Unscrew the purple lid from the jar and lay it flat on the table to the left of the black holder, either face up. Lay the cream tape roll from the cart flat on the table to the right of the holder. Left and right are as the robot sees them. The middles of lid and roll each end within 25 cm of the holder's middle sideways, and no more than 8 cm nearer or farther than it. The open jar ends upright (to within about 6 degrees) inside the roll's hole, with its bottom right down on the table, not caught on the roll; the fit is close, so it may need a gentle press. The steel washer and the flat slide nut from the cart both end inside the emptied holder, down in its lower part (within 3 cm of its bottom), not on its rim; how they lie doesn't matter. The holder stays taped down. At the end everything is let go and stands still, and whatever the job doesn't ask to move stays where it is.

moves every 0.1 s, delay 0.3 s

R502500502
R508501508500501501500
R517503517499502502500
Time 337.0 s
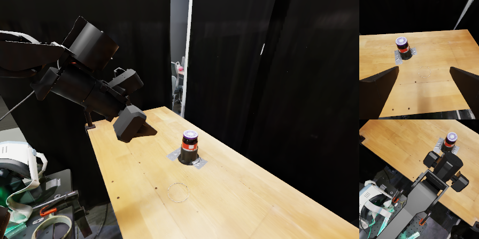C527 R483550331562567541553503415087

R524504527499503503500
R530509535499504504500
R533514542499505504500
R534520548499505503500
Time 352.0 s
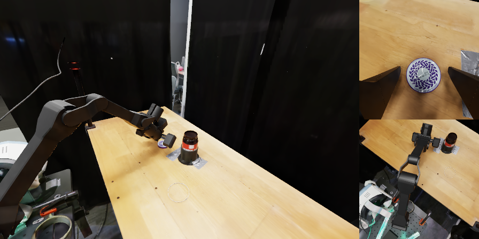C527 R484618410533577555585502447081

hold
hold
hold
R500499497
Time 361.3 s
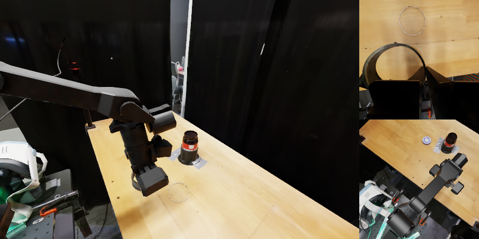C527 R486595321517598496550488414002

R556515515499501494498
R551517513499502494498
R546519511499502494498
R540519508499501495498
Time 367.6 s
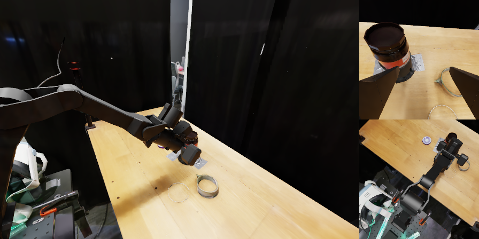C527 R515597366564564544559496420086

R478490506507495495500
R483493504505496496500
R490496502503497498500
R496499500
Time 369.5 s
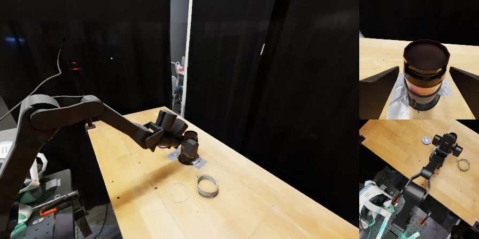C527 R517601386563547561569502427086

hold
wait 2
R500499500500500500460
R500499500500500500460
R500500500500500500460
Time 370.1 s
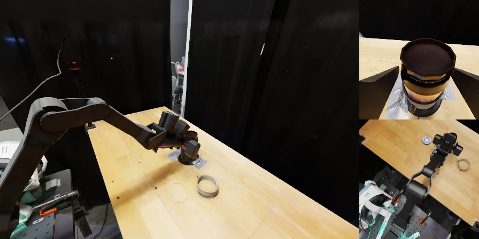C527 R518601387563547561569502427086

R501500500500500500460
R500500500500500500460
R500500500500500500460
hold
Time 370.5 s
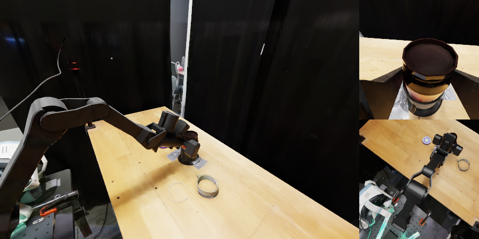C527 R517601387563547562569502428066

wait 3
R500494500
R500488500
R500485500
R501483501
R501480501
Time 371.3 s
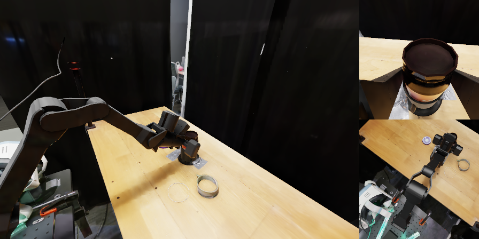C527 R517601387562549561569502428066

R501481500
R501481500
R502480501
R501481501
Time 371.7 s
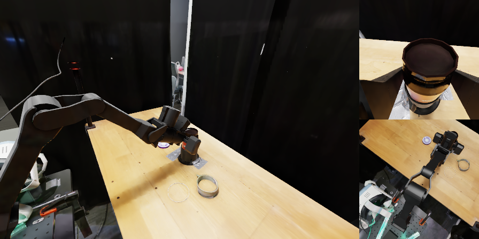C527 R517596387562549561569502428066

R501480500
R501481500
R501481500
R500481501
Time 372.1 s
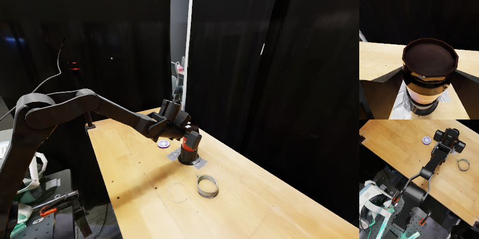C527 R517591387562549561569502428066

R500480501
R500481501
R501480501
R501480500
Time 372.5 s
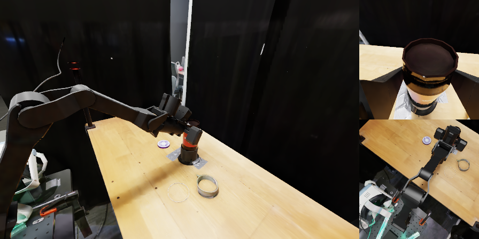C527 R518586387562549561569502428066

R500482501
R500487501
R500492501
R500496500
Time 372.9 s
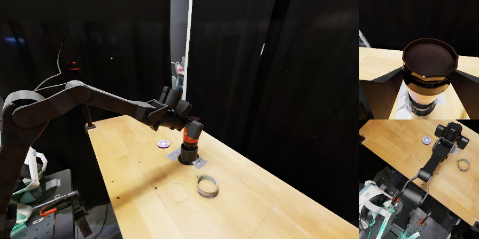C527 R518580387562549561569502428066

R501495500
R500495501
R500495501
R500496500
R500497500
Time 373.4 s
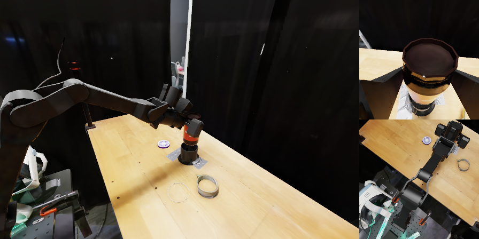C527 R518579388562549561569502428066

hold
hold
hold
R508505487502503502490
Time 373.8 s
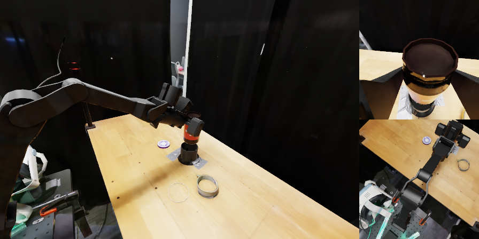C527 R518578388563548561569502428066

R527516453507509505490
R543529414512516510490
R544536390516520512490
R529532396516519510490
R513520429511512506490
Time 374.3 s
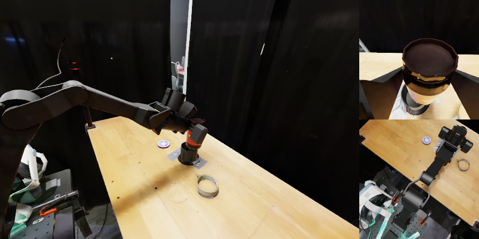C527 R524581376565547559563510423066

R503507472505505503490
R499500497
R499499503
hold
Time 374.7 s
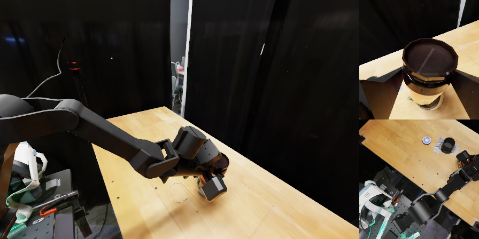C527 R536592340573546550539531413066

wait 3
R500506500
R501511501
R501511499
R502509497
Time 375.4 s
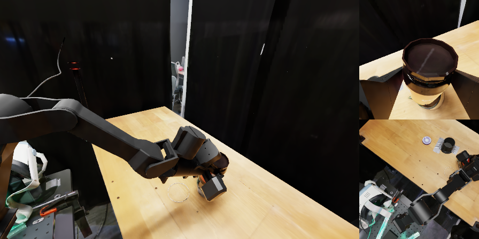C527 R535592341573546551540532414066

R503506494
R504502492
R501502499494499497490
R498503506489499494490
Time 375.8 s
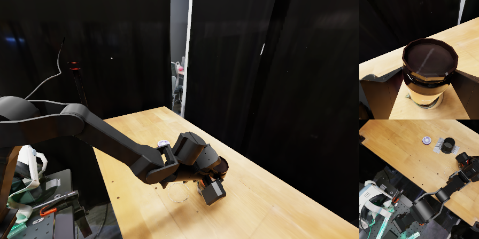C527 R536596339573546550539532414066

R495505510486499493490
R496507509487500494490
R497509506491500496490
R498510504494500497490
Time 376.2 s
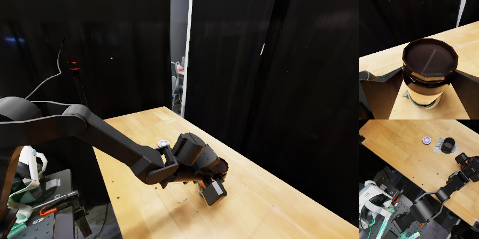C527 R535597340574547547542522412066

R499512501
R499512499
R498513499
R498515498
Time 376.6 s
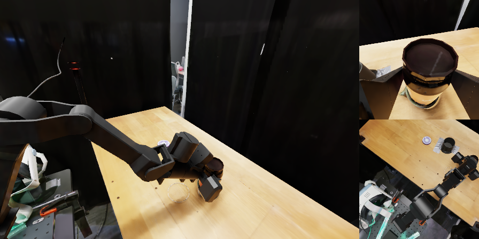C527 R534600342577548543544509411066

R497515499
R496514500496501501490
R495514503493500500490
R494514503492500499490
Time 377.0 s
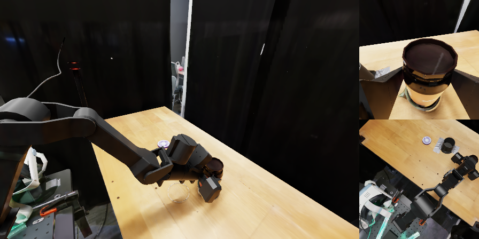C527 R534601343578544543544508411066

R494514503492500499490
R495514501494500501490
R497514497498500503490
R498513495502500505490
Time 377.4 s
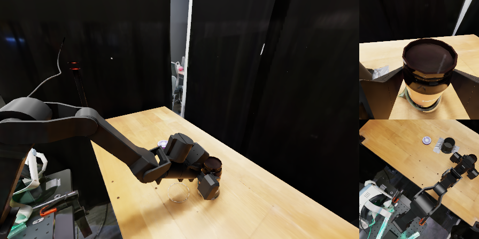C527 R534601344581543540544501410066

R498512496503500505490
R498512496501500504490
R498511498
R498506499499500503490
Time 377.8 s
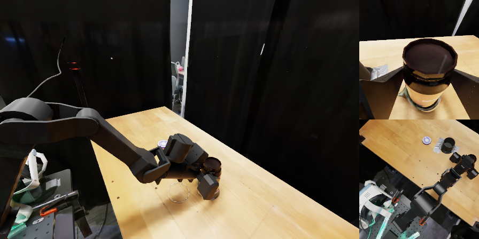C527 R534602344580544540545501410066

R500501499499500503490
R501499499
hold
R499503500
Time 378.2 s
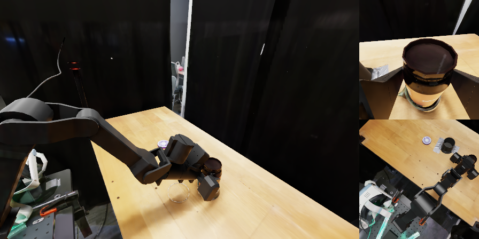C527 R534602344580545541545502411066

R499504500
R499503500
R499503499
R499504499
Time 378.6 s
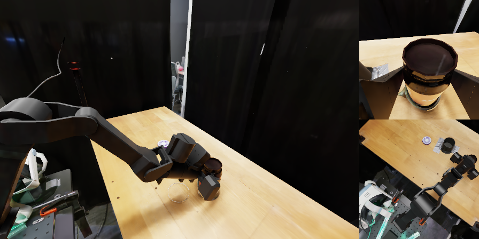C527 R534602343579547540545502411066

R499502500
R499502500
R500502499
R499502500
hold
R499502500
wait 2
R500501500500501500521
R500500499500501500521
R496495499500500500520
R492491498
R491487495
R493489496
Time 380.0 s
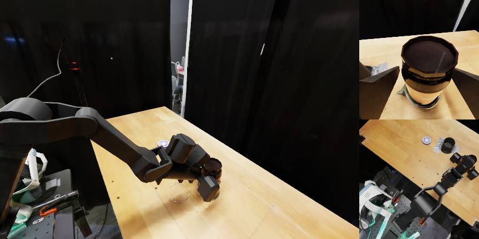C527 R533603343578548540544502410086

R493488497
R492488496
R491487496
R493489497
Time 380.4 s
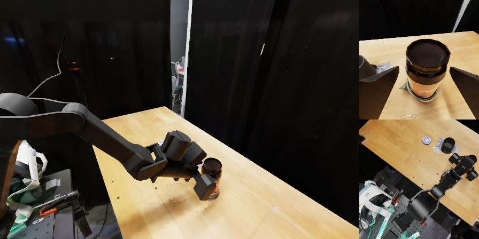C527 R530599342578548540544502410086

R493489497
R492487496
R491487495
R492488496
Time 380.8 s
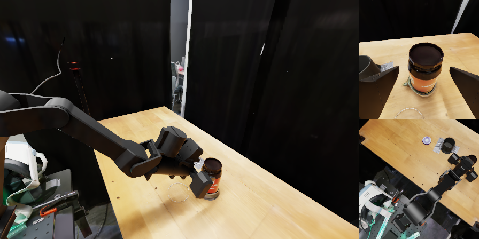C527 R527595340578548540544502410086

R496492498
R500497500
R501498500
R501497500
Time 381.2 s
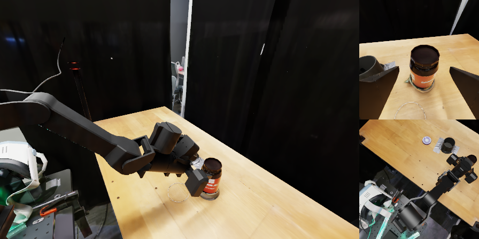C527 R524591339578548540544502410086

R501497500
R501497500
R501498500
hold
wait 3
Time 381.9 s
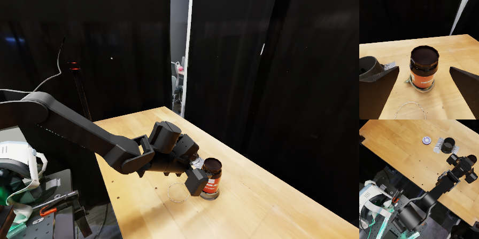C527 R524591339579547540544502410086

R497501503500499501500
R489507512501497505500
R478515522502496510500
R465522531502494516500
R453528537502492520500
R440531541501490524500
R428534539499491527500
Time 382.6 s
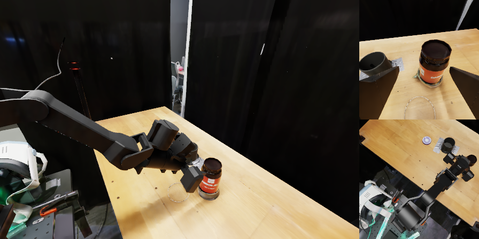C527 R516595346570555545548509413086

R417534534497492530500
R409533526494493531500
R404530516491493531500
R401526505488494531500
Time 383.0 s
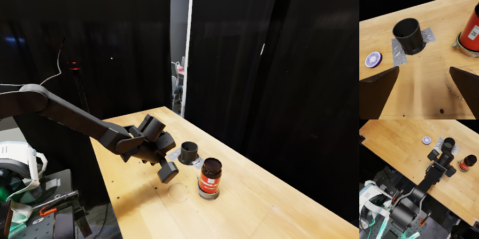C527 R492606359545574550552524418086

R401521493484496530500
R405515482481498527500
R411509474479498523500
R421505467478499519500
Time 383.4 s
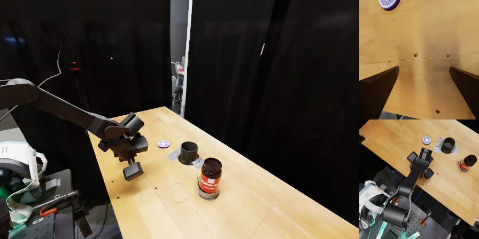C527 R448617363502593538544533417086

R432500463478500516500
R443497462479500512500
R454495465481500509500
R465494470484500506500
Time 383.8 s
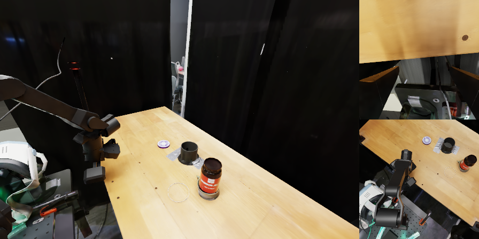C527 R419619352478597512539520410086

R476494477488501504500
R486496485492501502500
R495499494497500501500
hold
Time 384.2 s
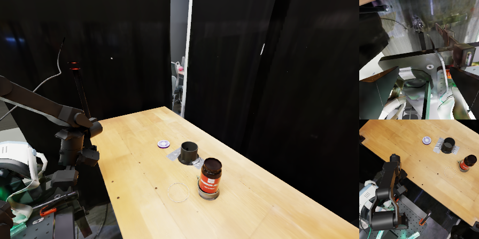C527 R402616339468594489538501407086

hold
hold
hold
R498505497500499499460
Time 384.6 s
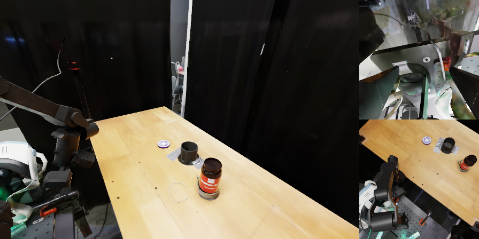C527 R400616336467593485537498407086

R495510494500497498460
R496507496500497499460
R497507496501498499460
R496508496501497499478
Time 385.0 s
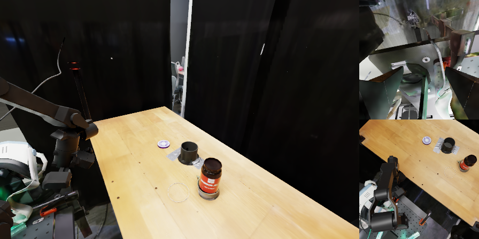C527 R399618335468593484539498408049

R496508495500497499491
R497507497501498499506
R497508497500499499506
R496508496500499500506
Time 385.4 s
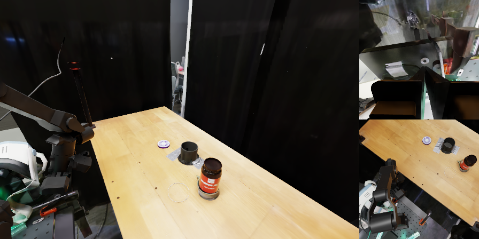C527 R398620334470594484543498410000

R497506498500499500505
R498505499500500500505
R498505500500500500505
R497506499500500500505
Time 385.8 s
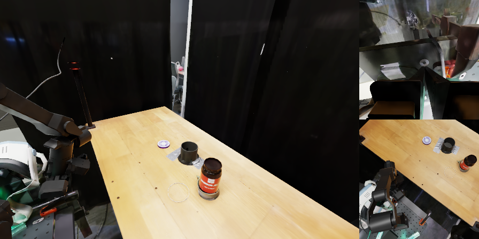C527 R397623332471594483544498410001

R497506498500500500505
R498505499500500500505
R499503500500500500505
R499503500500500500505
